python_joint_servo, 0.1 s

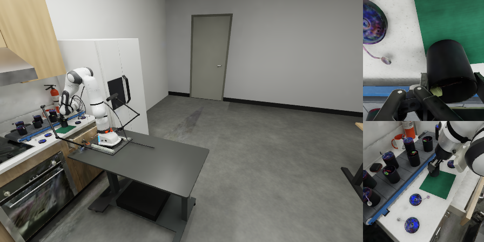R joints 44 4 -40 -154 -5 184 10, 519 35 242, 44 -1 -90, 0 100 -1, 62. Camera -1264 1089 1081, 33 -83 -45, -93 -37 0
arm.servo_j([0.769, 0.073, -0.705, -2.691, -0.090, 3.204, 0.168])
arm.gripper.move(0.062)

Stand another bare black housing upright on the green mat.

arm.servo_j([0.770, 0.072, -0.702, -2.693, -0.088, 3.195, 0.170])
arm.gripper.move(0.083)
